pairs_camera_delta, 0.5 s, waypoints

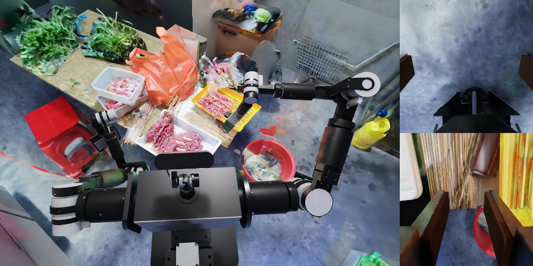R 149 -33 1076, -15 34 93, 66 -67 35, 24. L -528 100 1282, -2 57 82, 72 -57 40, 74. Camera 1048, 0 -51 -86

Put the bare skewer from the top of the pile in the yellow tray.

R: position x=-36 y=+16 z=-2 rotation rx=-1.6 ry=-2.9 rz=-1.2 grip=+1
